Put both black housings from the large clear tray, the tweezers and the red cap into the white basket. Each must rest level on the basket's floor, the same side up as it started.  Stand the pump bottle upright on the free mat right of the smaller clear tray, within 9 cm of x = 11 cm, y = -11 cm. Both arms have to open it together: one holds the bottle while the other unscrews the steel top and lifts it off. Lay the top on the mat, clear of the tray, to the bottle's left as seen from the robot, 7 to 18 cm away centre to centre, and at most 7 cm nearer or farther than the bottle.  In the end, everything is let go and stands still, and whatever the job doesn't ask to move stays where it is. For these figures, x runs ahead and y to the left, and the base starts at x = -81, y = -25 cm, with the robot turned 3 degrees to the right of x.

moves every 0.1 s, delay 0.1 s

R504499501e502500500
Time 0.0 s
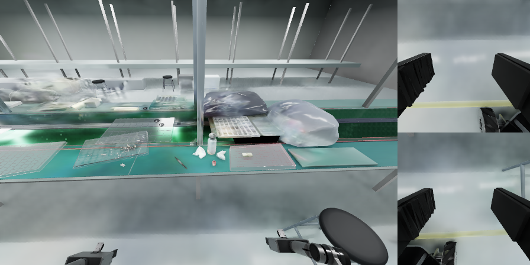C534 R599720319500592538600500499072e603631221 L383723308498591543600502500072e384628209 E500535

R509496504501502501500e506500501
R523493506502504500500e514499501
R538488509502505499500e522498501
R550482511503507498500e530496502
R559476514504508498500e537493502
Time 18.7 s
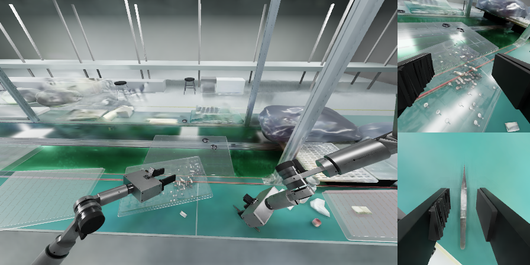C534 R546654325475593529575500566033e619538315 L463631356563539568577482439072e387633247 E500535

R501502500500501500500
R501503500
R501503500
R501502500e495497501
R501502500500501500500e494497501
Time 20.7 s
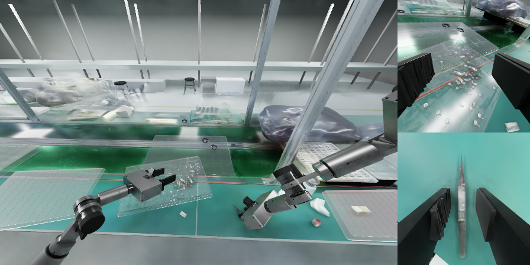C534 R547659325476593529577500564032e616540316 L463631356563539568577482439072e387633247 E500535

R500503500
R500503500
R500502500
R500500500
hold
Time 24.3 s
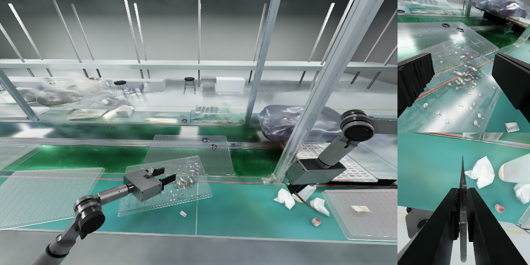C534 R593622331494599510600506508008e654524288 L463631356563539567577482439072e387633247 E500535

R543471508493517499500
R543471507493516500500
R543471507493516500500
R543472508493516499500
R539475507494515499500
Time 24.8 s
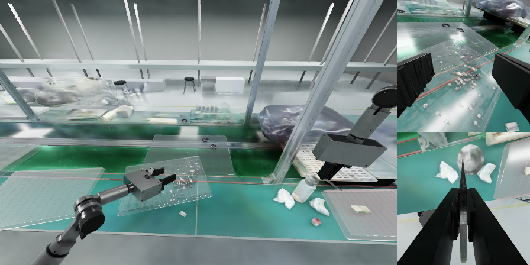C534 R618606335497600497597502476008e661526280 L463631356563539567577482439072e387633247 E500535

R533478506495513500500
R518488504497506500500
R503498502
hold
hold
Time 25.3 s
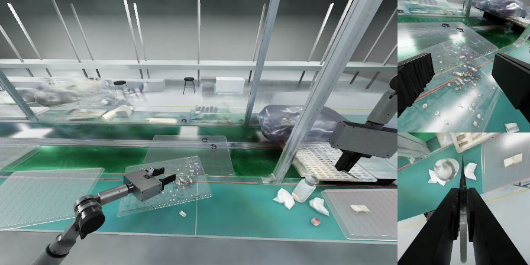C534 R629599337497600491593499462008e661526280 L463631356563539567577482439072e387633247 E500535

hold
R502503506501503500500e499500501
R509511523504508498500e495499507
R520522543507513495500e488499516
R531532557509518493500e483501523
R543537563511520490500e479505528
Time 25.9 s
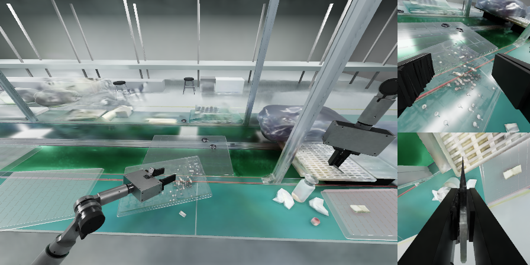C534 R635606351501600500586499448008e657526285 L463631356563539567577482439072e387633247 E500535

R552538563513518488500e478509529
R556535559513515487500e478514528
R552529547511512487500e480517525
R541521534509508490500e485515518
R525513519505504494500e492510510
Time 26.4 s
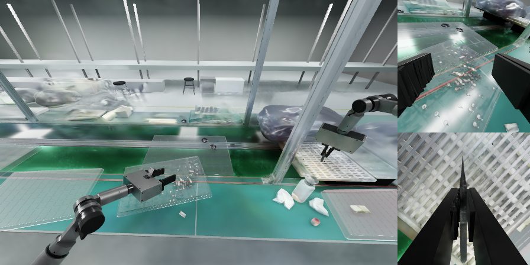C534 R662623383525595521567499426008e647531298 L463631356563539568577482439072e387633247 E500535

R509505505502502497500e497504504
R501502500
hold
hold
hold
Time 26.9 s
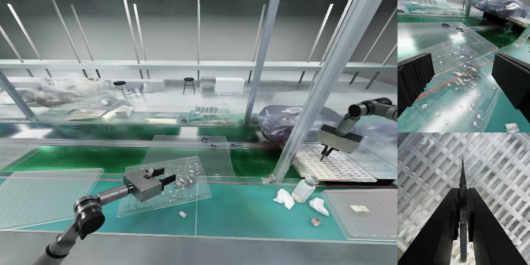C534 R666625386529593524564500423008e645534300 L463631356563539568577482439072e387633247 E500535

hold
R500506500
R499512500
R499514500
R500514500499499500500
R500512500
R500506500500500500519
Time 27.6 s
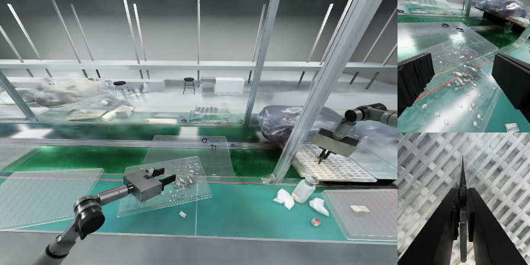C534 R666631386529593523565499424008e644536302 L463631356563539568577482439072e387633247 E500535

R500502500500500500519
hold
hold
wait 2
R500492500
R500484500
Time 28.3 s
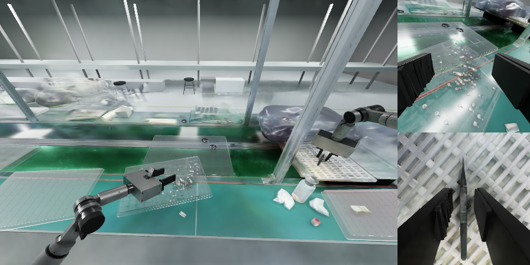C534 R666632386529593524565499424027e645536301 L463631356563539568577482439072e387633247 E500535

R496478495501499499517
R493474490503498498517
R487472484504497497500
R485472477504497497500
R483473475504496497500
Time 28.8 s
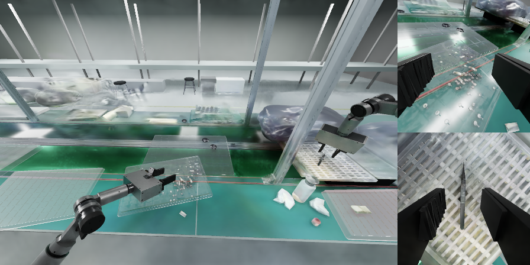C534 R662619380532591528568499426044e650528294 L463631356563539567577482439072e387633247 E500535

R482474474504496496500
R484478477504497497500
R484481480503497498500
R491489490
R498497499
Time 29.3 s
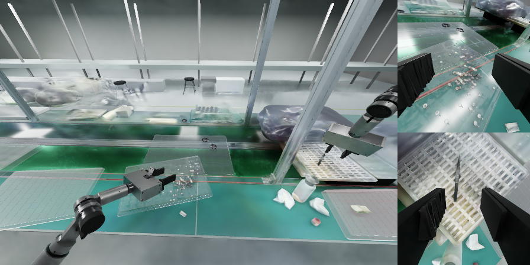C534 R654608368536587535571499430044e658522281 L463631356563539567577482439072e387633247 E500535

R500500500
hold
hold
R495512488496497500500e501500499
R485541454485491500500e501499499
R479567412473487500500e500498500
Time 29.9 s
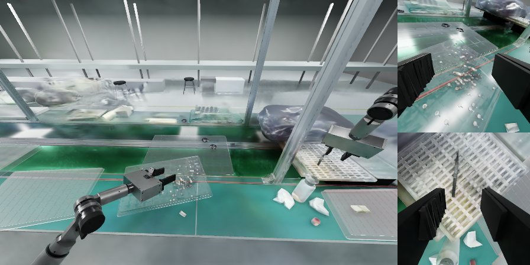C534 R652613362534589531574495433044e659522281 L463631356563539567577482439072e387633247 E500535

R480571384467486501500e500497500
R486554385469489502500e500497500
R494529420479494501500e500498500
R499510468492498501500e500499500
R500502495
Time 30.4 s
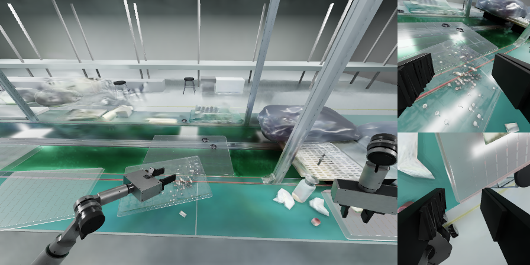C534 R645640313530595492585470456044e659521281 L463631356563539567577482439072e387633247 E500535

hold
hold
hold
R484509502502501505500e501505503
R449526505505504516500e505518504
R428531507507507524500e508527503
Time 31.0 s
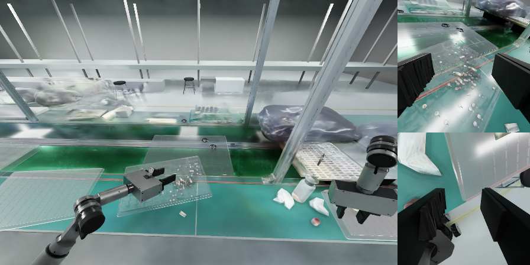C534 R638643314522597495587478455044e659522281 L463631356563539567577482439072e387633247 E500535

R445521505505507519500e507521500
R480507500501504507500e503509500
R498502498
hold
hold
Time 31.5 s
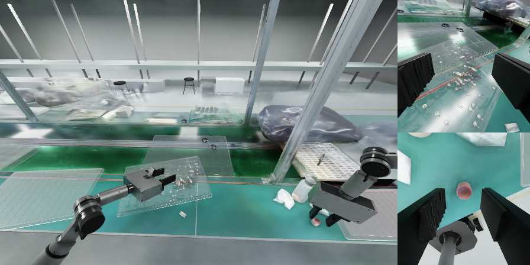C534 R620650316500600500585500448044e661529282 L463631356563539567577482439072e387633247 E500535

hold
R500506501
R501512501
R502513499
R502514500
R502514500
R502511499
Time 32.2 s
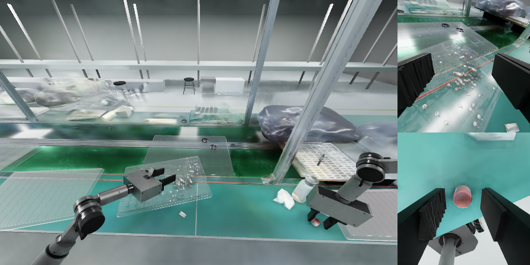C534 R620657316500600500585500448044e659530285 L463631356563539567577482439072e387633247 E500535

R501505499500500499495
R500501500500500500495
R500500501500499500493
R500500500500500500493
R500500500500500500493
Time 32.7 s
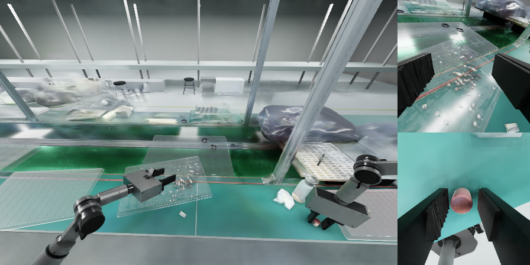C534 R621659316501600500585499448036e658530287 L463631356563539567577482439072e387633247 E500535

R500500500500500500493
R500500500500500500493
R500500500500500500493
R500500500500500500493
R500500500500500500493
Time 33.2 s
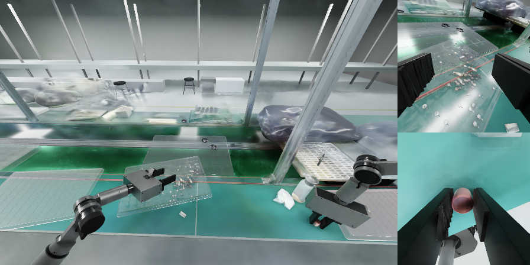C534 R621659316501600500585499448024e658530287 L463631356563539567577482439072e387633247 E500535

R500500500500500500493
R500500500500500500495
R500500500500500500495
R500492500500500500506
R500484500
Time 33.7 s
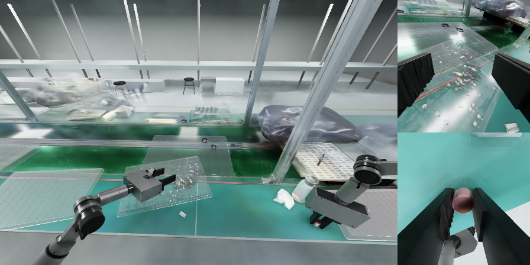C534 R621658316501600500585499448022e659530286 L463631356563539567577482439072e387633247 E500535

R500474503502505499500
R502467504503510498500
R506462512504512498500
R511459517504514498500
R516463522504515498500
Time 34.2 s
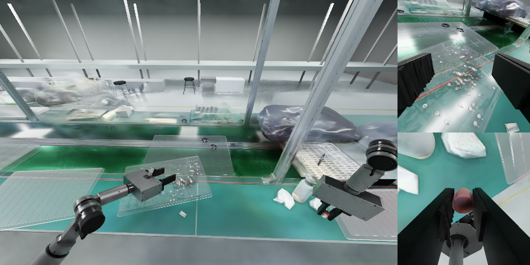C534 R624642319505600502576498435022e664529277 L463631356563539567577482439072e387633247 E500535

R520467526505515498500
R521474524504513498500
R519479523503511498500
R511489512502506499500
R502498503
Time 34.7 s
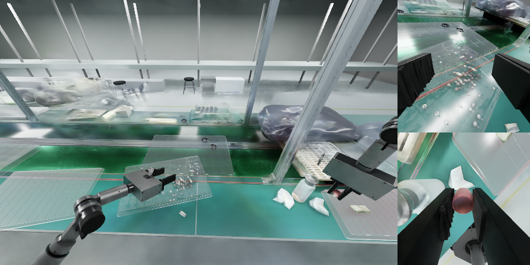C534 R634627330510599507558500419022e667529272 L463631356563539567577482439072e387633247 E500535

R499500501
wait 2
R502500501499502500500e498497503
R505500503498509500500e495494507
R509499507497518501500e491491511
R512499512496525502500e487488516
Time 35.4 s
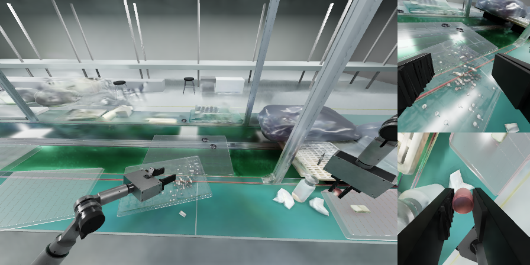C534 R636627331510599504548499412022e666528274 L463631356563539567577482439072e387633247 E500535

R514498519496530502500e483488521
R513498525497533502500e479489525
R510498531499534501500e477492527
R508497535500533501500e476496528
R504497538502531502500e476499527
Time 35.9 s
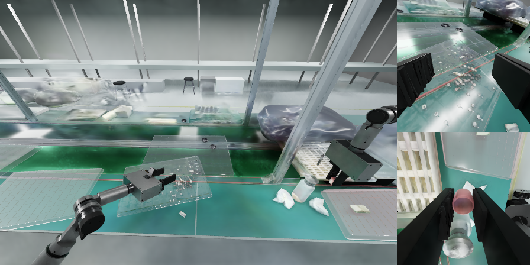C534 R642626344505600495489496401022e656523285 L463631356563539567577482439072e387633247 E500535

R502498538503527501500e477501525
R500499533503522501500e480504521
R499499527503516501500e485504516
R499499516501508501500e491503510
R499500505e496501504
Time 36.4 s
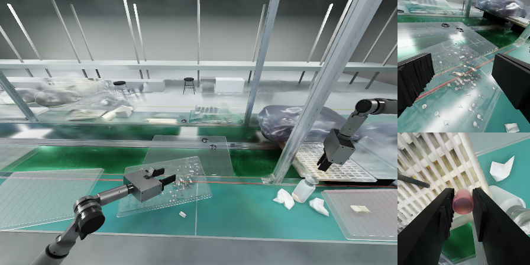C534 R642624362501600499449500414022e646524296 L463631356563539567577482439072e387633247 E500535

hold
hold
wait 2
R500506500
R500512501501501499500
R500514500
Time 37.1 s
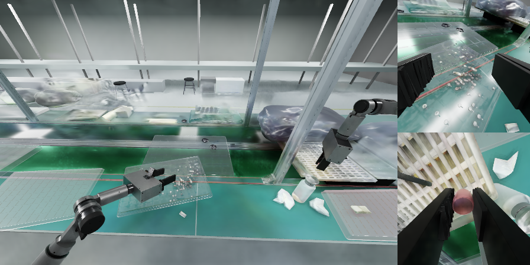C534 R642626363500600500448500415022e645524298 L463631356563539567577482439072e387633247 E500535

R500513499
R500511500
R500506500500500500521
R500501499500500500521
hold
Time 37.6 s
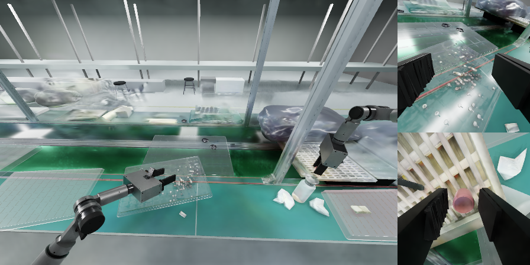C534 R642631363501600500447501415041e645526299 L463631356563539567577482439072e387633247 E500535

hold
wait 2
R500492500
R500483500
R494475495501500501530
R489470489501500501530
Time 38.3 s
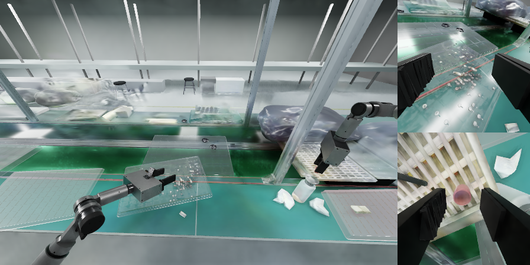C534 R640626362500600500448500415055e645524297 L463631356563539567577482439072e387633247 E500535

R481468482501500502505
R474469475502499502500
R476473475
R477476477502499502500
R488487488
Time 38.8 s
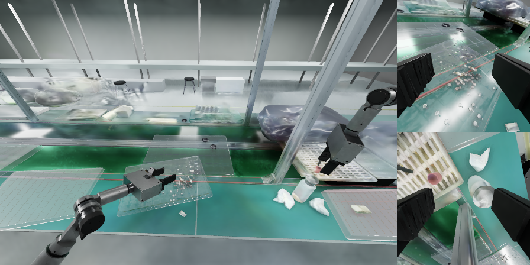C534 R630611350498600502448501415073e651514286 L463631356563539567577482439072e387633247 E500535

R498496499
hold
hold
hold
R490510496499493499500e495498505
R473529487498478497500e485496514
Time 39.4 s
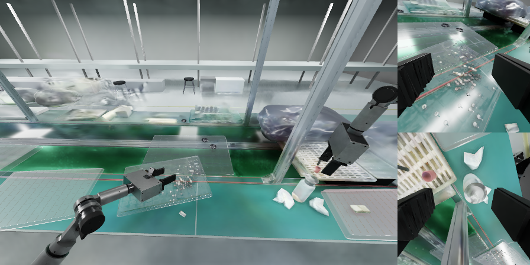C534 R627610348498600502450501414073e652513284 L463631356563539567577482439072e387633247 E500535

R472532483498475497500e484497515
R488516490498489498500e492499508
R498503497
hold
hold
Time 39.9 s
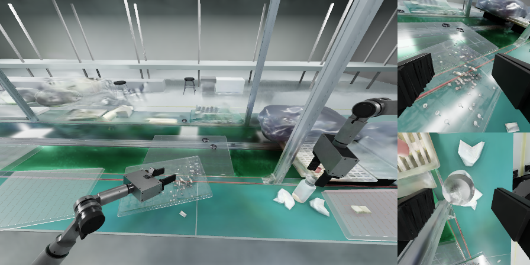C534 R620619343500600500472500404073e648512288 L463631356563539567577482439072e387633247 E500535

hold
R502505503
R503511504
R504513504
R502508502
R500508500
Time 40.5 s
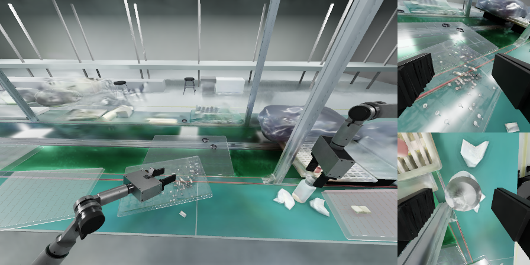C534 R621623345501600500472500404073e647514290 L463631356563539567577482439072e387633247 E500535

R500512500
R501514499
R500513499
R500508500
R500503500500500500493
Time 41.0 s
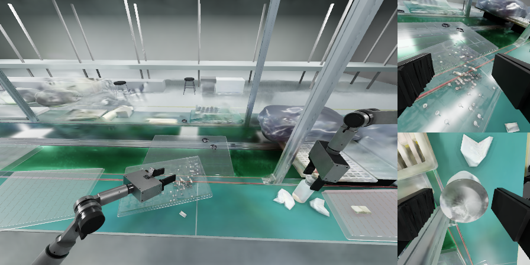C534 R621629345501600500472500404073e646516292 L463631356563539567577482439072e387633247 E500535

R500501499500500500493
R500500500500500500485
R500499500500500500485
R500500500500500500485
R500500500500500500485
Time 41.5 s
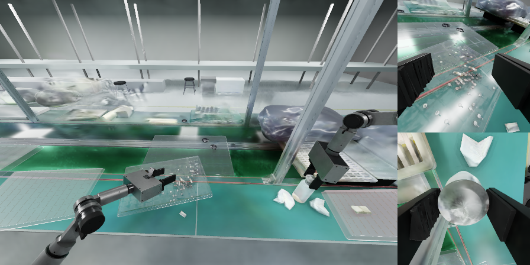C534 R621630345501600499472500404051e646516292 L463631356563539567577482439072e387633247 E500535

R500499500500500500485
R500500500500500500493
R500500500500500500493
R500492500500500500493
R500484500
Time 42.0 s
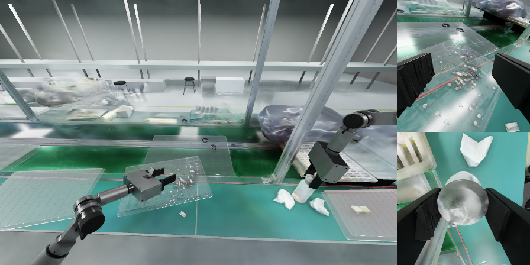C534 R621629345501600499472500404048e646516291 L463631356563539567577482439072e387633247 E500535

R496477494501501500490
R493472488501502500490
R488470480501502501490
R484471473501503501490
R482472470500503500490
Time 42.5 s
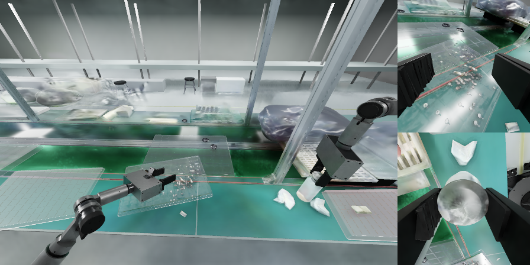C534 R617616337500600500468500405048e649510284 L463631356563539567577482439072e387633247 E500535

R482473470500502500490
R483477473501502500490
R485480476
R492489487
R498497498
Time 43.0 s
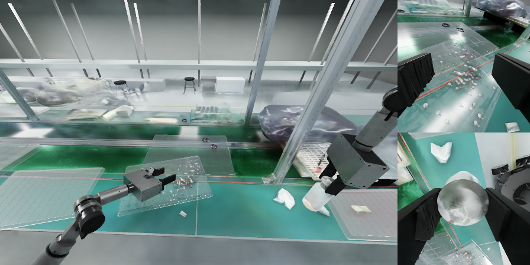C534 R609605323501600500464500407048e651503274 L463631356563539567577482439072e387633247 E500535

hold
hold
R497499504e495497503
R486496514502498498490e480489512
R469495524503495496490e460481524
R449501529503492496490e440480535
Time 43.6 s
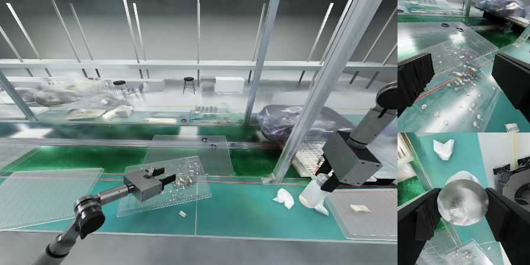C534 R604603327503600502467503406048e644500278 L463631356563539567577482439072e387633247 E500535

R429512527502488497490e426487542
R414525517500486498490e419500544
R408536502497485500490e418512541
R412541488495486502490e427520532
R429538481495489502490e443522523
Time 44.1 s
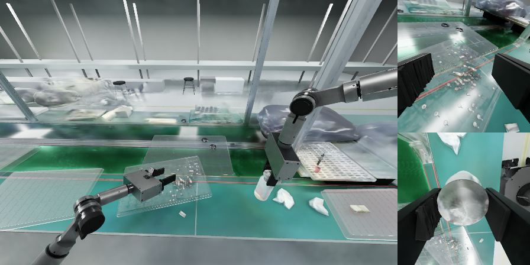C534 R561614336503600503489504401048e608498297 L463631356563539567577482439072e387633247 E500535

R458525484497494501490e466515512
R485510492e488506504
R498501498
hold
hold
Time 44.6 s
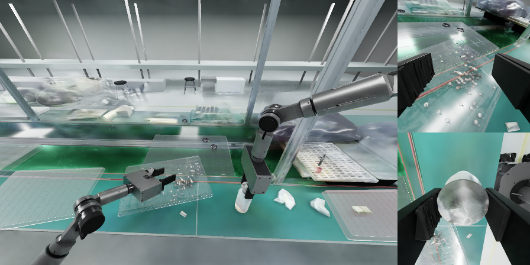C534 R545623330501600500497500400048e593504303 L463631356563539567577482439072e388633248 E500535

hold
L518503496501504500500e504500503
L563510484504514500500e514499510
L609517466507524500500e525498519
L629521449509529501500e533496524
L622522439511528502500e535494523
L595518444511523502500e530493518
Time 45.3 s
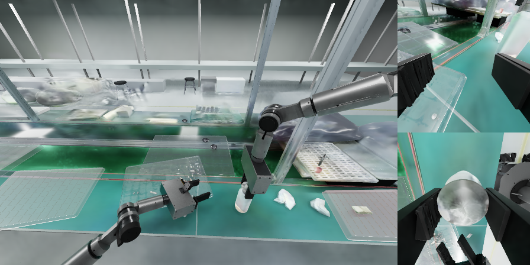C534 R545623330501600500497500400048e593504303 L510639339583533545550491414072e398632254 E500535

L556514462507514502500e520495511
L520504486502505500500e507498504
L503501497
hold
hold
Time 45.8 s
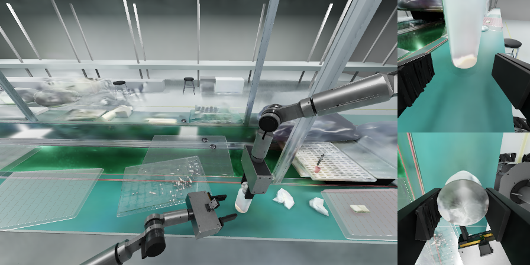C534 R545623330501600500497500400048e593504303 L531644325590531532534499406072e406630259 E500535

hold
R500503500 L505501502
R500506500 L511503504
R500507500 L512504504
R500506500 L513503504
R500506500 L513503504
R500504500 L507502502e501496510
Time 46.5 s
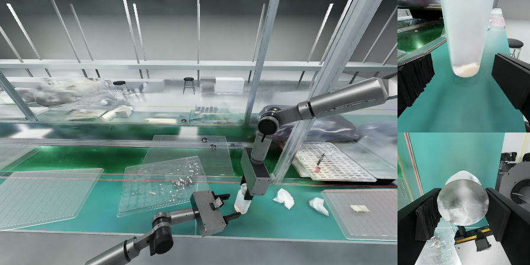C534 R545626330500600500497500400048e592506304 L536646328589531532534499406072e410629261 E500535

R500503500 L507501503e500496511
R500504500 L510504504
R500504500 L511503504
R500503500 L510502504
R500503500 L509502503
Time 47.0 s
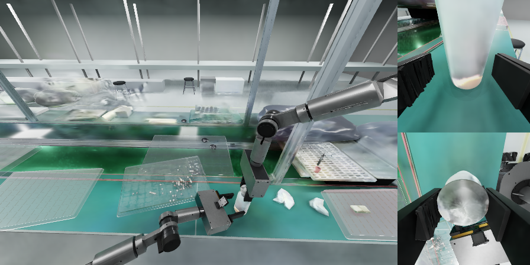C534 R545628330501600500497500400048e592507305 L541647330589531533534499406072e413627265 E500535

R500503500 L508502503
R500502500 L507501502e502495510
R500502500 L506501502e501495510
R500502500 L505502502
R500502500 L505501502
